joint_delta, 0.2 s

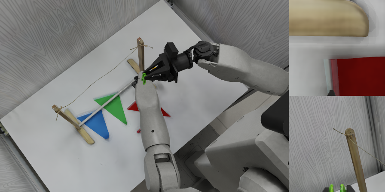R joints -1 -24 27 118 -36 -22 33, 444 78 511, 29 96 4, 93 -27 -26, 15. L joints 15 8 -37 -64 -65 28 70, 500 49 44, 0 1 -100, -100 -1 0, 0. Camera 231 261 1376, 18 -15 -97, -63 -78 0

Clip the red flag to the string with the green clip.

R500501499500502499501497 L498500499500500500500500
